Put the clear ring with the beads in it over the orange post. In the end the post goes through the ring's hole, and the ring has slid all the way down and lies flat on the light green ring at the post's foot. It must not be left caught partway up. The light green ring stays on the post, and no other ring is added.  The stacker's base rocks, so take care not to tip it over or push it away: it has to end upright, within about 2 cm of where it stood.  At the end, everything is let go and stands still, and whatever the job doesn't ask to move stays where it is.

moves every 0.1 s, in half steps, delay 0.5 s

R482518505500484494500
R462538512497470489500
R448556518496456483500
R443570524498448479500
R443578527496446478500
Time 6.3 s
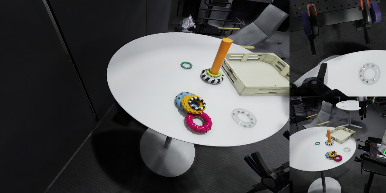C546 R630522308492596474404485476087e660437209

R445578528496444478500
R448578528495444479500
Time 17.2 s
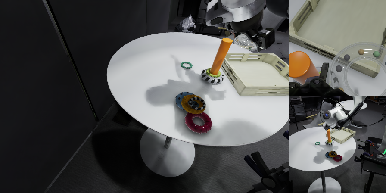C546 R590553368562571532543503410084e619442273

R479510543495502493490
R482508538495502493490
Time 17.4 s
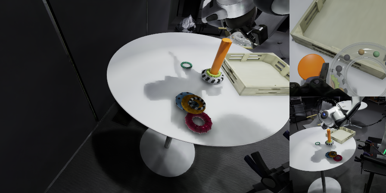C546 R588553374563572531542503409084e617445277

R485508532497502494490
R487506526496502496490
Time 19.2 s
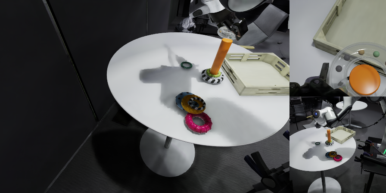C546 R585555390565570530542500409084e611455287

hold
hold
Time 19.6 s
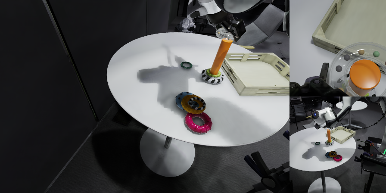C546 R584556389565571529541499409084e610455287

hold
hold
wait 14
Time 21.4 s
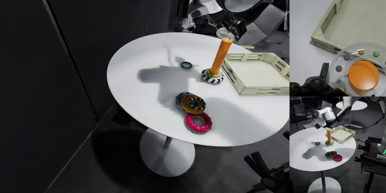C546 R584555389565571529541499409084e611455287

R519524509
R513532509
R506536508
R500540508
R496548510
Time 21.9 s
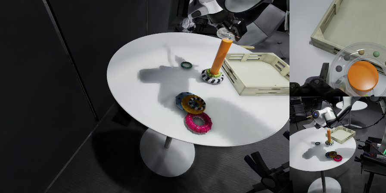C546 R585556389565571528541499409084e611455287

R496556513
R495576514506500500490
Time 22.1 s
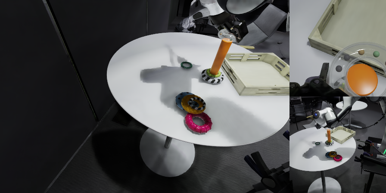C546 R587558389565571527541498409084e611455288

R497594516507500498490
R495586517507500498490
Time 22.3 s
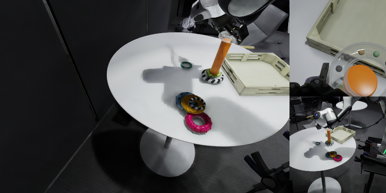C546 R588559388565571527541497409084e611455288

R497592519507500498490
R495594520510500498490
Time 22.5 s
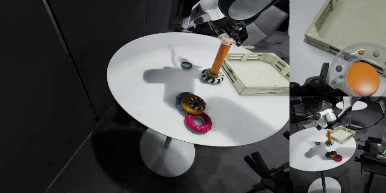C546 R587562388564572527542497409084e611456288

R493586523510500498490
R493584523510500498490
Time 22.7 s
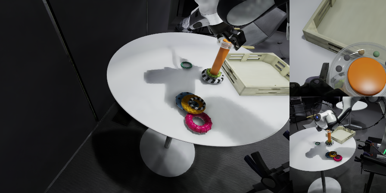C546 R587567387564572526541496409084e610457290

R491578524510500498490
R489568527510500498490
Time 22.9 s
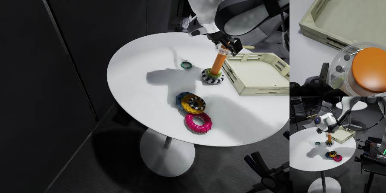C546 R588574387564572526541496409084e609460292

R487560529510500498490
R487550529510498498490
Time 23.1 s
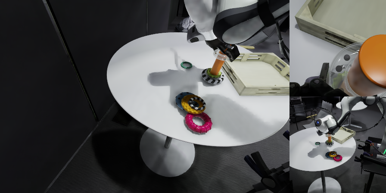C546 R588580387564572526541496409084e608462293

R487542529510498498490
R489536527510498498490
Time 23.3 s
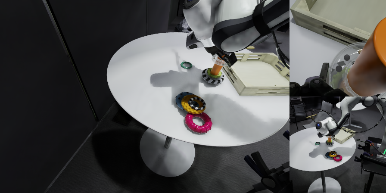C546 R589585386564572526541496409084e607465295

R488532525510500498490
R488532525510500498490
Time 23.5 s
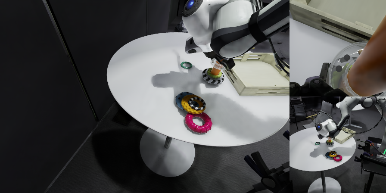C546 R589589386564572525541496409084e606467296

R488532525510500498490
R488534525510498498490
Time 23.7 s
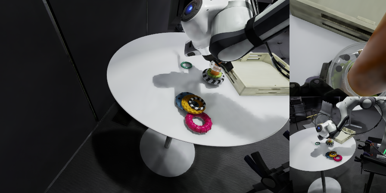C546 R588592386564572526541496409084e606469297

R488528525510498498490
R490522526511498497490
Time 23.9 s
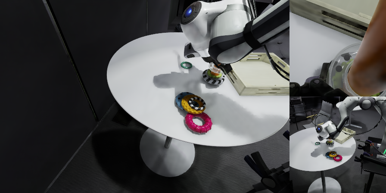C546 R588593387564573526541496409084e606470297

R490516526511498497490
R488512525511498497490
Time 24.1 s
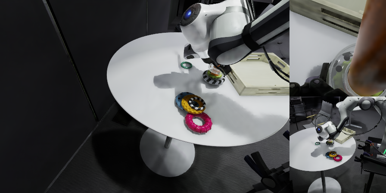C546 R588595386564573525541496409084e605470298

R488512525510498498490
R488512525510500498490
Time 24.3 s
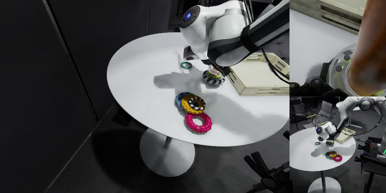C546 R588596386564573525541496409084e605471298

R491512522507500498490
R494510516
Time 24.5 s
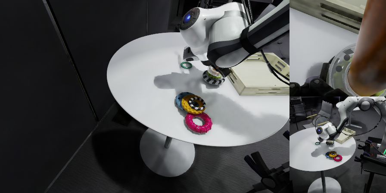C546 R588597387564572526541496409084e605472298

R498506509
R497504503
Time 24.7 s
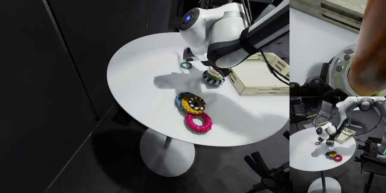C546 R588597387564572527541497409084e604472298

R501504499
R501504496
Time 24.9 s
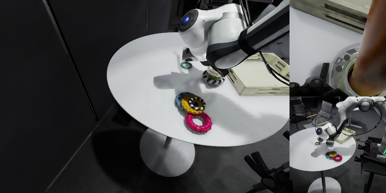C546 R587597388564571528541499409084e604473299

R503504494
R503504494499500499514
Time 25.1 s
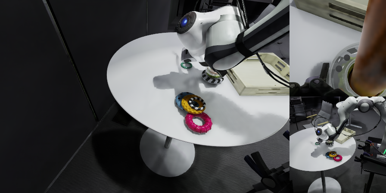C546 R587598390565571529542500409084e603474299

R503504494499500499505
R501504496499500499505
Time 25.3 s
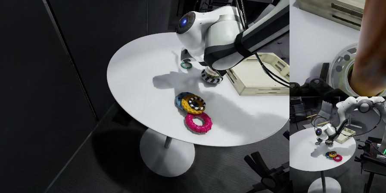C546 R587598390564571529542500409084e603475299

R501502496
R499494499
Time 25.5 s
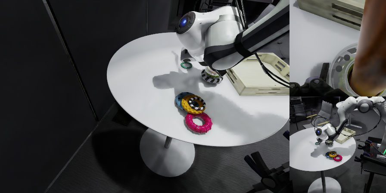C546 R587598390564571529542500409084e603475299

R497488500
R499486501
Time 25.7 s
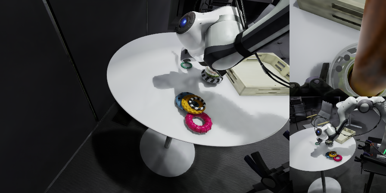C546 R587598390565571529542500409087e603475299

R500488500
R501490499
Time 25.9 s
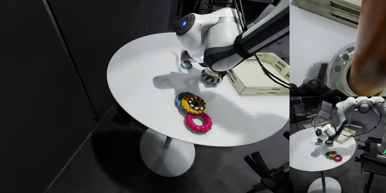C546 R587600389565570529541499409087e603475299

R503492497
R491484489
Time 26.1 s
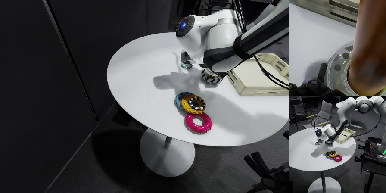C546 R587600390565570529541499409087e603476299

R479476484
R459456474
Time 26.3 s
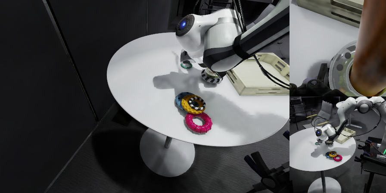C546 R587599390565570529542499409087e603476299

R443438467
R433422464
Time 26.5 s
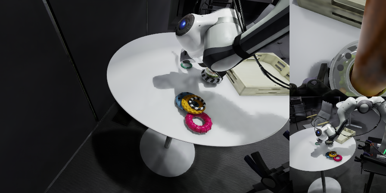C546 R587599390565570529542500409087e603476299

R431412459
R440416462
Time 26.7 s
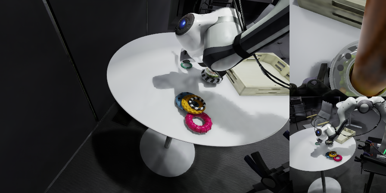C546 R586598390565570529542500409087e602475299

R449424467494502503500
R471452476493502502500
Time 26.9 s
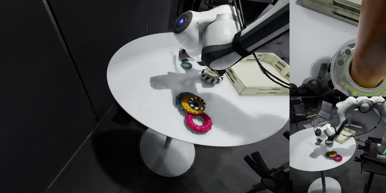C546 R582594389565570530542500409087e602474297

R488478484492502500500
R501498490492500500500
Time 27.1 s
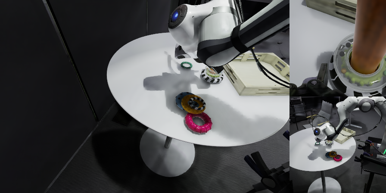C546 R576588386565569531542501409087e601471295

R504508493492500500500
R503508494492500500500
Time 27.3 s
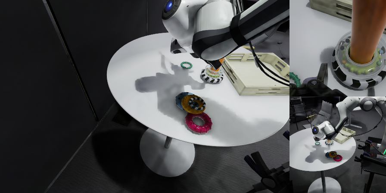C546 R572581384565569532542502409087e600469293

R503508494492500500500
R504508496494500500500
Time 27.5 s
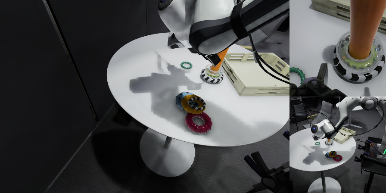C546 R570577383565569532542503409087e600467291

R503506500
R501504501
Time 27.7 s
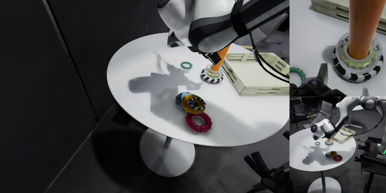C546 R570577383565569531542502409087e600467291

R501504501
hold
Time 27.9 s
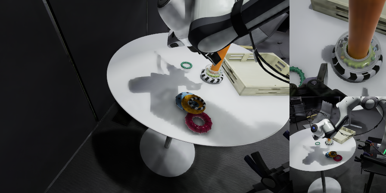C546 R570578382565570530542501409087e600467291

hold
hold
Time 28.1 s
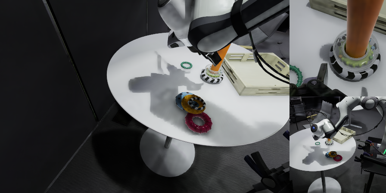C546 R570578382565570529542500409087e600467291

hold
hold
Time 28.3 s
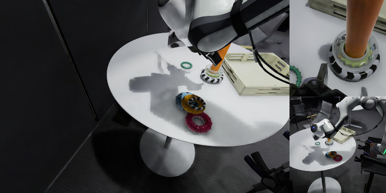C546 R570578382565571529542499409087e600467291

hold
hold
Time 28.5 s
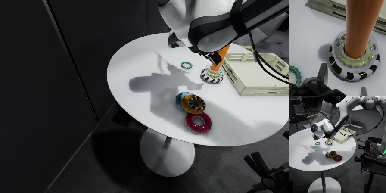C546 R570578382565571529542499409087e600467291

hold
hold
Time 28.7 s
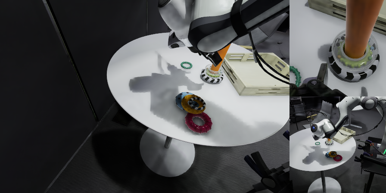C546 R570578382565570529542499409087e600467291

hold
hold
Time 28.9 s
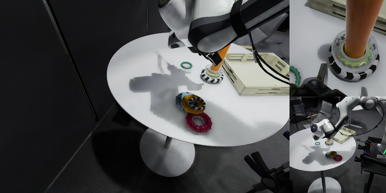C546 R570578382565570529542499409087e600467291

hold
hold
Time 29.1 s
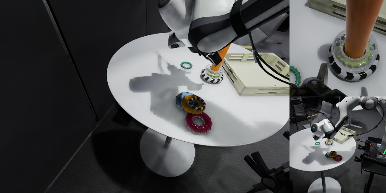C546 R570578382565570529542499409087e600467291

hold
hold
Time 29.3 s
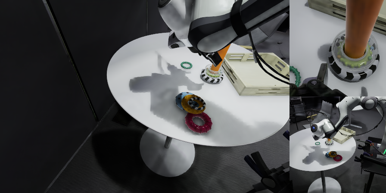C546 R570578382565570529542499409087e600467291

hold
hold
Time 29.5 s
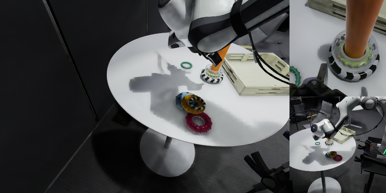C546 R570578382565570529542499409087e600467291

done
